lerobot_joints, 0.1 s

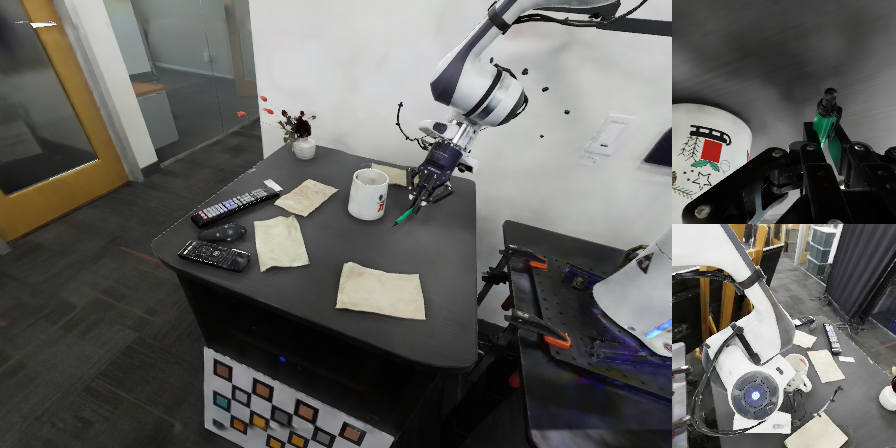R joints -20 18 -5 -139 61 139 -145, 452 -107 45, 24 50 -83, -91 42 -1, 14. Camera 449 521 452, 24 -74 -63, -93 -36 6
{"j1.pos": -20.2, "j2.pos": 17.7, "j3.pos": -4.8, "j4.pos": -139.0, "j5.pos": 60.8, "j6.pos": 139.0, "j7.pos": -144.6, "grip.pos": 16}

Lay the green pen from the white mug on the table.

{"j1.pos": -21.3, "j2.pos": 22.9, "j3.pos": -3.9, "j4.pos": -136.2, "j5.pos": 63.2, "j6.pos": 138.1, "j7.pos": -148.7, "grip.pos": 1}
